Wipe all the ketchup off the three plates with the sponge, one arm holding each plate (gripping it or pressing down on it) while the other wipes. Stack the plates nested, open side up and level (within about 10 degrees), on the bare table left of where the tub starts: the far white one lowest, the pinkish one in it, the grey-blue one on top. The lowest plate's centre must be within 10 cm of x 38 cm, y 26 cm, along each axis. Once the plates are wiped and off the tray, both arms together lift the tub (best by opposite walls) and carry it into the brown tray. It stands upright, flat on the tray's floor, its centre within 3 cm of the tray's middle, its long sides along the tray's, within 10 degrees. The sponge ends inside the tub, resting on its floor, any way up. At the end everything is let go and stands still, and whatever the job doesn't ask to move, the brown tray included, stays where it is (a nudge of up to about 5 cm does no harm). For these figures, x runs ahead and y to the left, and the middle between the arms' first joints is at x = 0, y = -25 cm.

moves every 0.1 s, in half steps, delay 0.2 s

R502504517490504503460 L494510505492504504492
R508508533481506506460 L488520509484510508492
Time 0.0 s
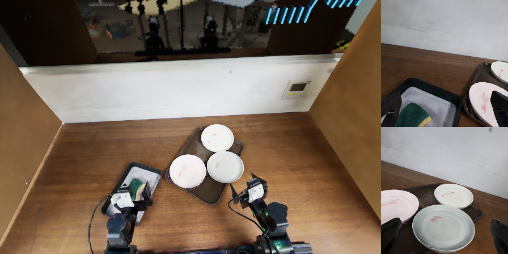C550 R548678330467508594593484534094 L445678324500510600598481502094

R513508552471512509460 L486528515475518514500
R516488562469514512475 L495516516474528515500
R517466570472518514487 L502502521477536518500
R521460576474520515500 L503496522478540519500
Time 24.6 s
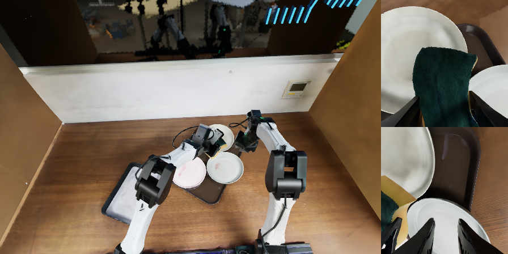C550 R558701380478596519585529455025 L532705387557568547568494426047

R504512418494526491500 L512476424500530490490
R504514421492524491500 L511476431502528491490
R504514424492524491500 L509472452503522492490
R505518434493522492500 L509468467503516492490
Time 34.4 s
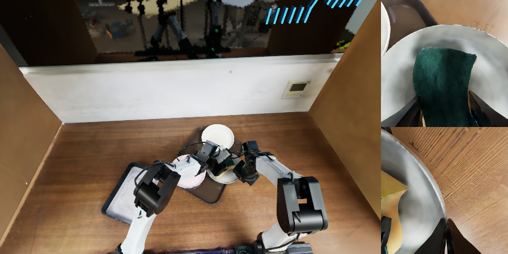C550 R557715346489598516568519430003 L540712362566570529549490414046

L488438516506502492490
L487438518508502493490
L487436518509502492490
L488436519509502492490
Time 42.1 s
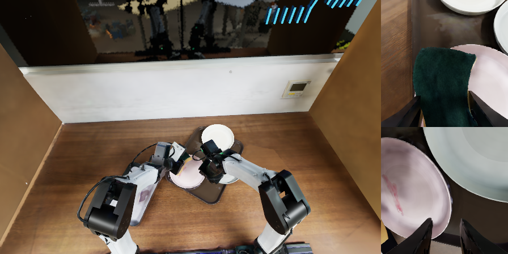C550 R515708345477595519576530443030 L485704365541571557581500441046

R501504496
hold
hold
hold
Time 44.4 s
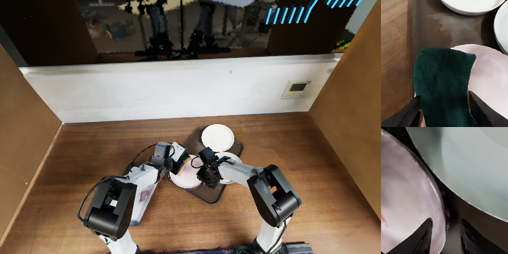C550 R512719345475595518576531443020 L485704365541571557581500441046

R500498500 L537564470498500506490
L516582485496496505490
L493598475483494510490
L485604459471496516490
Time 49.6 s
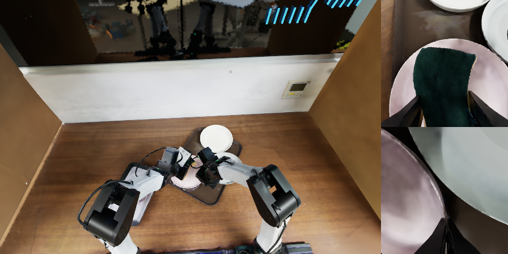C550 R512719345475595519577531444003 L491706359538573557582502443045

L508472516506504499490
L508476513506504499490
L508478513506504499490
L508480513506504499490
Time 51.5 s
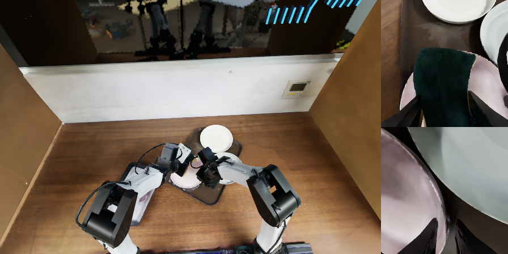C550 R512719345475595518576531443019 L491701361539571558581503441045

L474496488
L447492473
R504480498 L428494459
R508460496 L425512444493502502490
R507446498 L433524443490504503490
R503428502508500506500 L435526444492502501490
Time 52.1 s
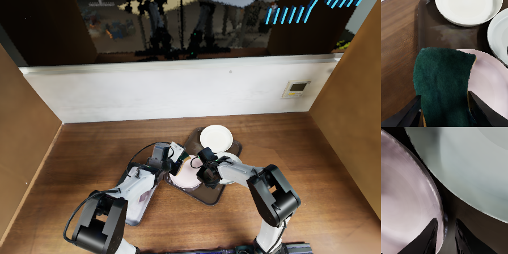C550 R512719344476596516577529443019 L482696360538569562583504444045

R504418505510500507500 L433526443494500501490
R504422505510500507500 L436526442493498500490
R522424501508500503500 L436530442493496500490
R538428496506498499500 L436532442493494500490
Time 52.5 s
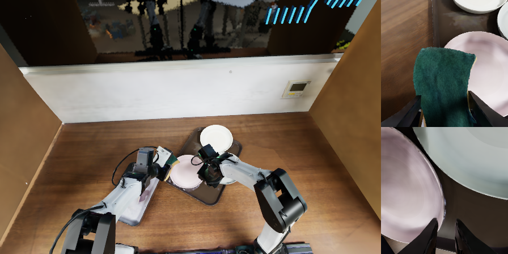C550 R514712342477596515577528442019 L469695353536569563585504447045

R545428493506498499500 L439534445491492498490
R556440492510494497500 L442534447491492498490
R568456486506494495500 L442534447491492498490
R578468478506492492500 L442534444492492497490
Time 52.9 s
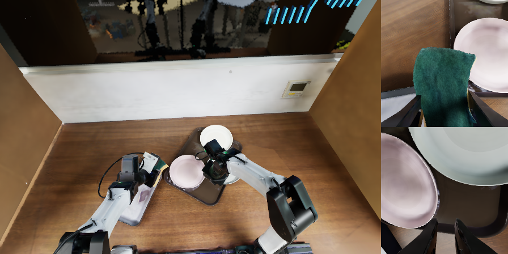C550 R520703340479597514576525440019 L457695347531569565589504454045

R558484479503492492500 L465532457492498497490
R561492471502490491500 L467532458492498497490
R576498462497490488500 L460534453491498496490
R591496458496492485500 L447536448491494496490
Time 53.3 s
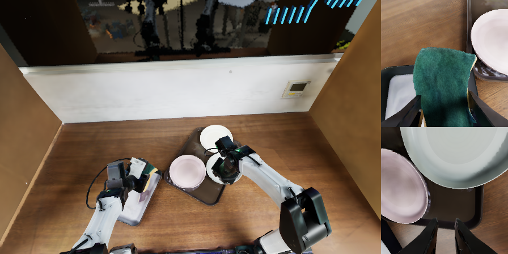C550 R529696339480597515577525441019 L446695342527569568592503461045

R565498469501490488500 L470532460492498497490
R565500469501490488500 L483544465494502495490
R577500460496490485500 L485556466494502495490
R592498456496492482500 L477568463492498494490
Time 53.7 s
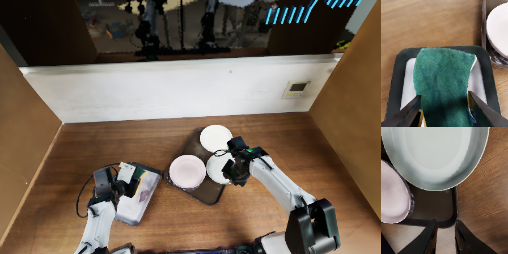C550 R540694335484598513578521441019 L436696337522569569594503467045

R567500467501490486500 L490558473494502495490
R567502467501488486500 L507566478492504494490
R575502459496488485500 L515572484492506494490
R591500455495490484500 L516584479489504492490
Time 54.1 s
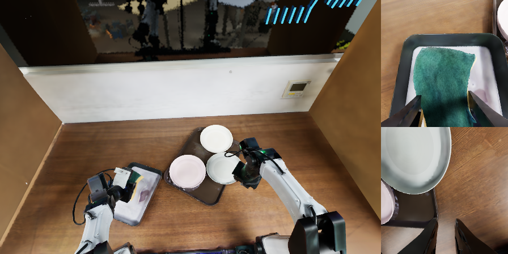C550 R551692331489599512580516442019 L431700334520569570595504469045

R566502465498488486500 L517572478489504492490
R563502465496488485500 L517568478489504492490
R567504460494488485500 L516564479490504493490
R573502459495490484500 L517568478489502492490
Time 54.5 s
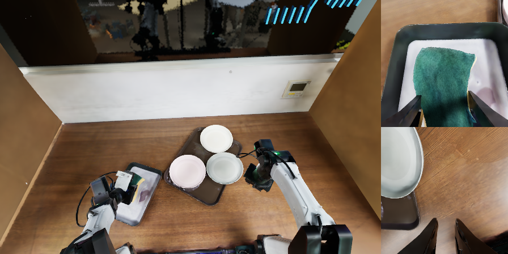C550 R561690328493599511580512441019 L431707334521569570595504469045

R565500463496488485500 L518566476489502492490
R541504471497488488500 L518552476489502492490
R535506473496488489500 L518542476489502492490
R532504474496490492500 L517534478490502493490
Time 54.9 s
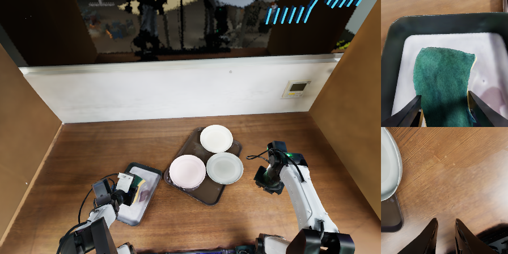C550 R572689323499600509582506442019 L431712335521568570595504468045

R533504472496492492500 L517532478490502493490
R529502474496492492500 L517534478490502493490
R525502476498494493500 L517532478490502493490
R524502478498494493500 L513526482492502494490
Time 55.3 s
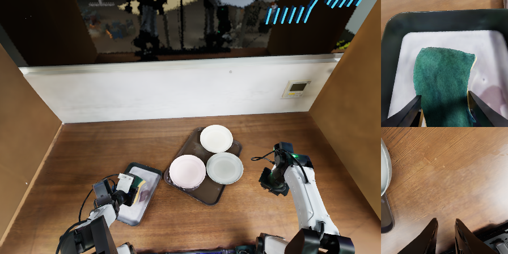C550 R576689322501600508583504444019 L431713334521569569595503468045

R523502480498494493500 L509512492
R523502480498494493500 L506506495
R519502482498494493500 L505504496
R512502484499494494500 L502504497
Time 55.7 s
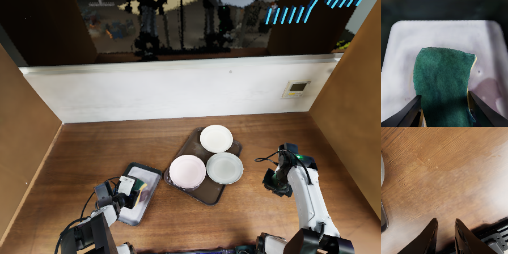C550 R579689320502600507583503445019 L432716332523571567595500468045

R506502485499496494500
R506502485499496494500
R505502486
R505502486
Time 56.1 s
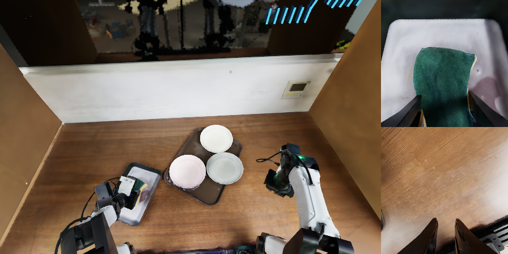C550 R581688320503600507584502445019 L433717332523571567595499467045

R502504487
R501508488
R502508491
R501504496
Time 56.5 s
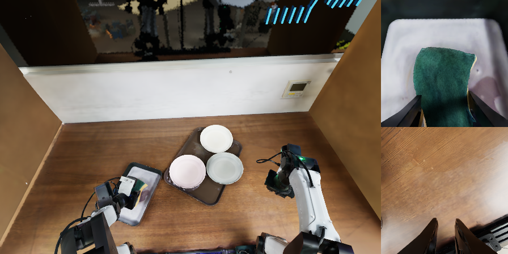C550 R581688319504600508585500447019 L433717332524571567594499467045

hold
hold
hold
L500500500500500500531
L500500500500500500531
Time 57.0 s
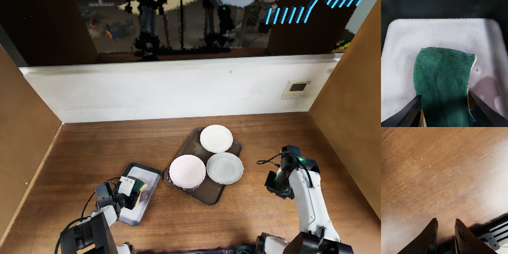C550 R582689318505600506585499447019 L433717332524571567594499467045

L500500500500500500524
L498496503
L498496503
L498496503
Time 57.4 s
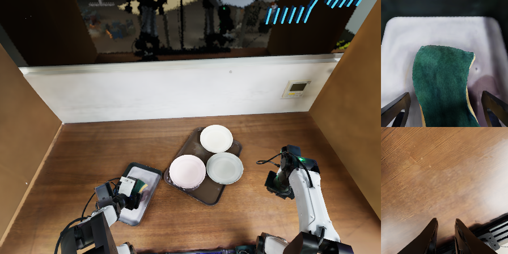C550 R582689318505600506585499447019 L433717332524571566594499467075

L498496503
L498496503
L498496503
L498474503
L498450503
L493422512506500505500
L488408523512500507500
L490410520511500506500
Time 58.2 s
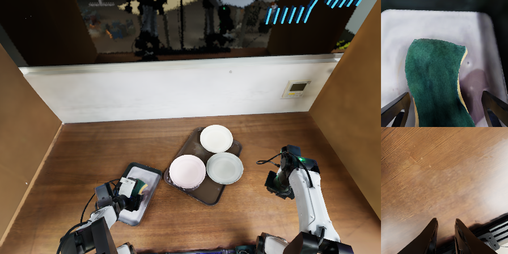C550 R582689318505600506585499447019 L434715329526573563594495467075

L491414516509500504500
L515428534506494502500
L537442550504490498500
L546460549498486496500
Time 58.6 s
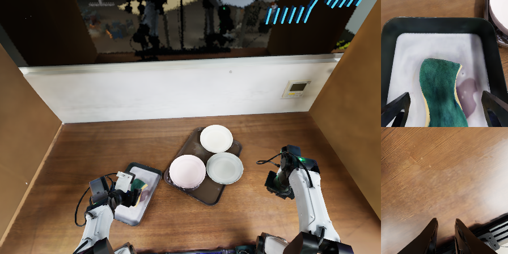C550 R582689318505600506585499447019 L434703331525572565594497467075

L542474554495476494500
L543484559493470492500
L543492559490466490500
L543494559490464490500
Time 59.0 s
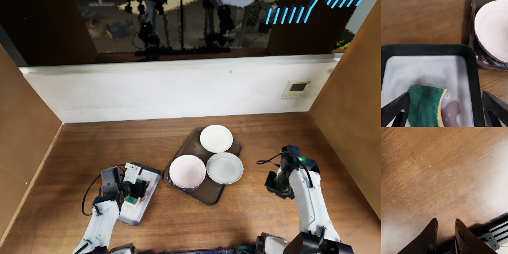C550 R582689318505600506585499447019 L444698338527572564594495466075

L545492563490462490500
L545490563493464490500
L545490563493464490460
L548490566494464491460
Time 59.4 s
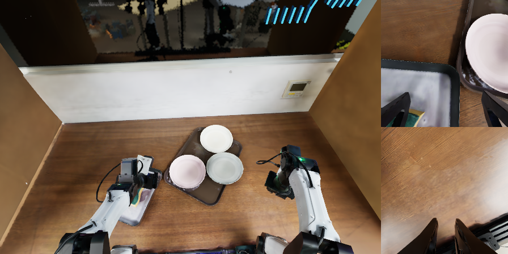C550 R582689318505600506585499447019 L454699344526575562596488474075

L548488566494464491476
L550488567496464489494
L551488568496464489500
L552490564494466491500
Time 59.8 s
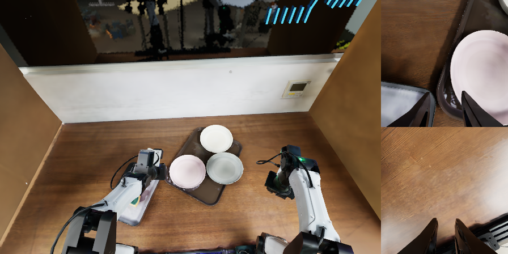C550 R582689318505600506585499447019 L466700354523577559597481487032

L555492561494466491500
L555494561494466491500
L555494561494468491500
L555494561494468491500
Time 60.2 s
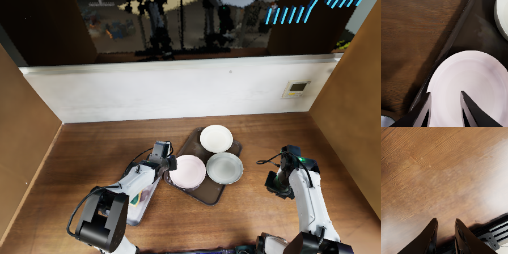C550 R582689318505600506585499447019 L476700362521579558597475498031

L559494561496468489500
L557494560496470489500
L559500559494470491500
L560502560496472492500
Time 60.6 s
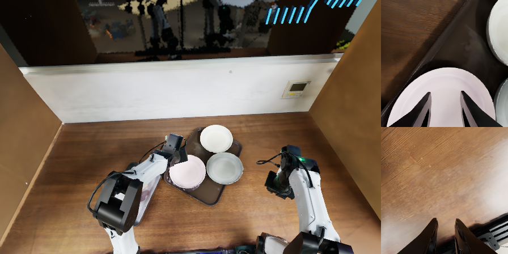C550 R582689318505600506585499447019 L486701370520581555595470510031

L561504558498474493500
L560508557498474493500
L555508553499476494500
L547508547501478496500
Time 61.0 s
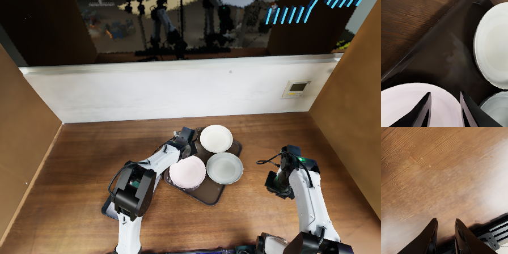C550 R582689318505600506585499447019 L499703380519583553591465522031

L539508539500482497500
L523504527500486500500
L519504524502488501500
L519504522503488502500
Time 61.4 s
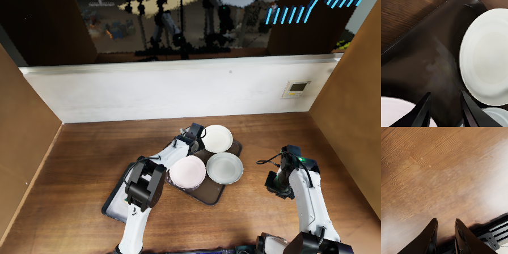C550 R582689318505600506585499447019 L507705386519584552588463529031

L522506521503490502500
L520508517502490504500
L515508516502490504500
L514504518502490504500
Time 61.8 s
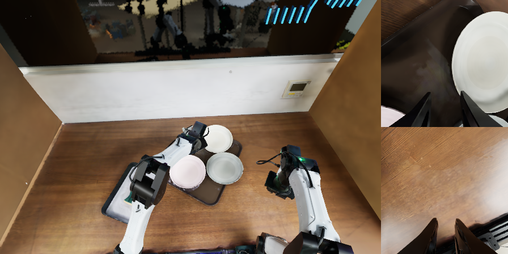C550 R582689318505600506585499447019 L510705389519584552587461531031

L512504517502492504500
L514504518503492502500
L509504512505492504500
L507504508504494505500
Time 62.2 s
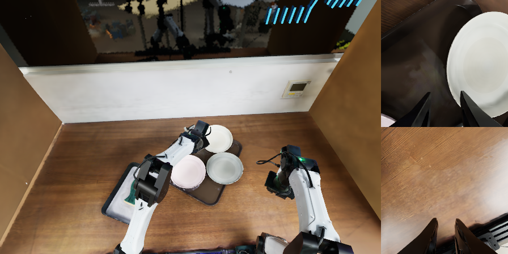C550 R582689318505600506585499447019 L512706391518584551586461533031

L504502505504494505500
L502502507504494505500
L502502507504494505500
L502502507504494505500
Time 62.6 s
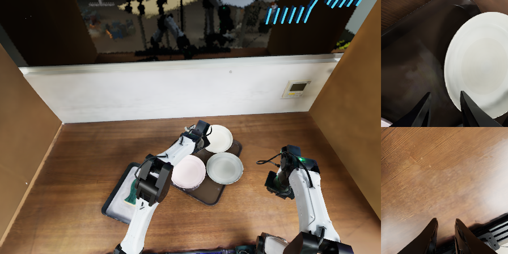C550 R582689318505600506585499447019 L513707391518584551586461533031

L502502504502494504500
hold
hold
hold
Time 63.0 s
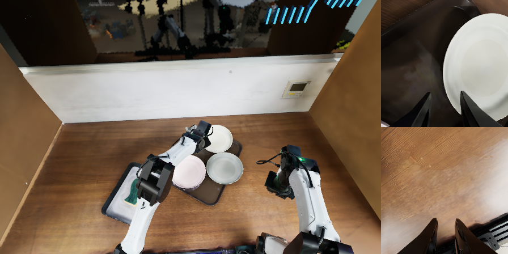C550 R582689318505600506585499447019 L513707392516584552586462535031

hold
hold
hold
L502518511501502498500
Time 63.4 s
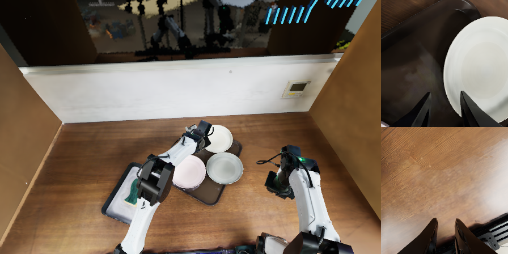C550 R582689318505600506585499447019 L513707392515583553585462536031

L503530520504502495500
L503534522504502495500
L501532518
L502526517
L504516521
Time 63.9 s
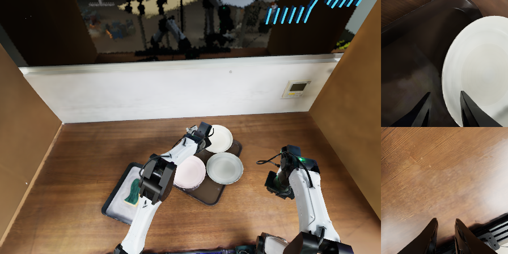C550 R582689318505600506585499447019 L514711394515583554585461535031

L504508521
L503504520
L503506520
L501508518
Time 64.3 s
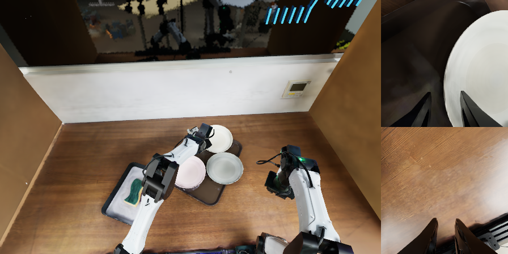C550 R582689318505600506585499447019 L515715396515583554585462535031

L501512518
L499508514
L497504510
L494498508
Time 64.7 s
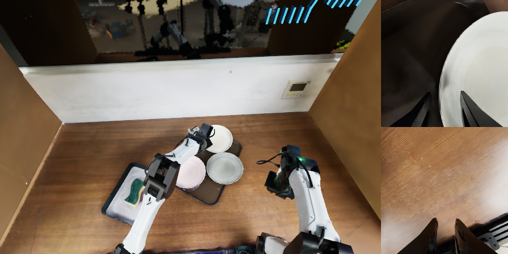C550 R582689318505600506585499447019 L516717398515583554585461535031

L494496508
L494496508
L495496506
L498496506
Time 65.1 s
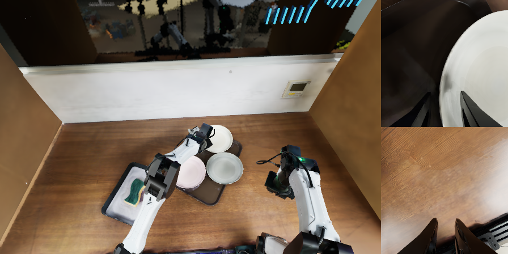C550 R582689318505600506585499447019 L516717398516583554585461535031

L500496503
hold
hold
hold
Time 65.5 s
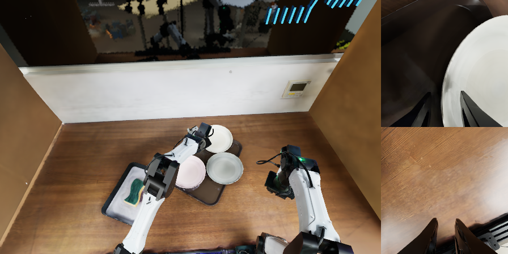C550 R582689318505600506585499447019 L515717399516583554585460535031

hold
L499498502500500500469
L500498500500500500469
L500498500500500500492
hold
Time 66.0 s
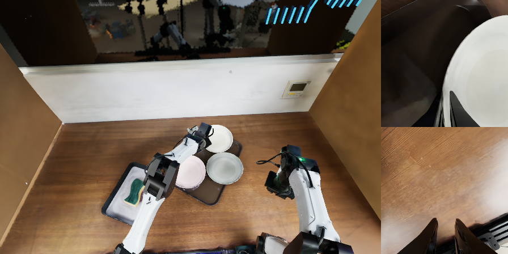C550 R582689318505600506585499447019 L516717399517582554585460534006

hold
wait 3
L498482509
L498464516
L497444520
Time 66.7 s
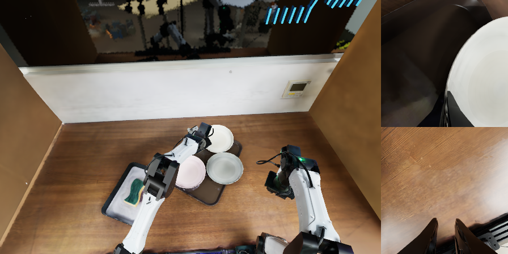C550 R582689318505600506585499447019 L516717399517583554585460534003

L496438522
L498442513
L500446507
L474464491
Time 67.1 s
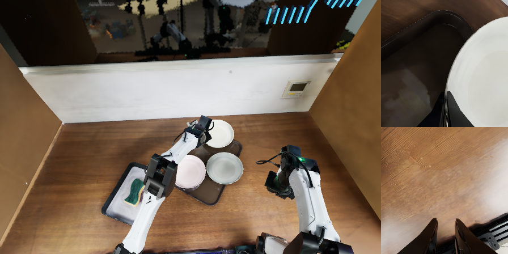C550 R582689318505600506585499447019 L515708402516583554585461535003

L448478479
L427480468
L416458465
L419440468505502496498
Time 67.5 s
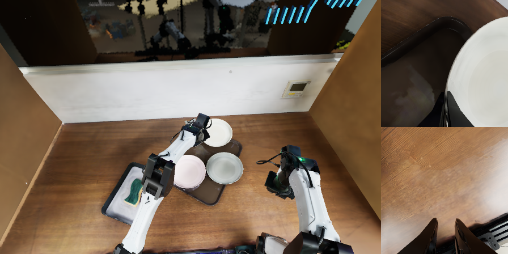C550 R582689318505600506585499447019 L513705401516583553585462535003

L423444463505502496498
L450458470504504498498
L449472467
L443478463
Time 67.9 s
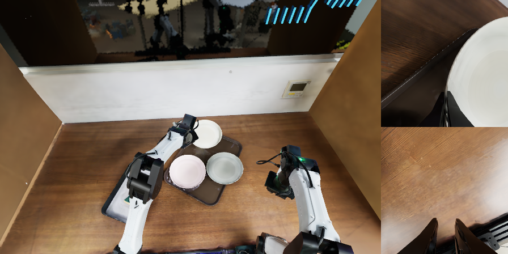C550 R582689318505600506585499447019 L498703397515584552585462537003

L426476455500504500498
L444468468
L447466471504504498498
L445470464504506498498
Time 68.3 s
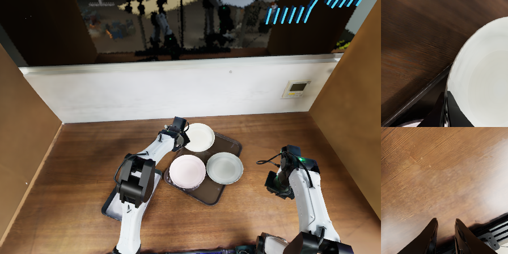C550 R582689318505600506585499447019 L486704392514585550585464538003

L431478456
L447476468
L448474466
L447476461502506497498
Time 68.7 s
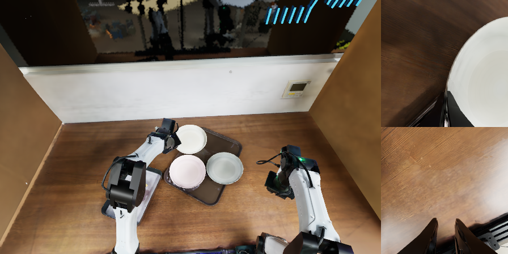C550 R582689318505600506585499447019 L475702388514586550585464538003

L432478454
L448478466
L451480466503506500498
L450482460503506500498
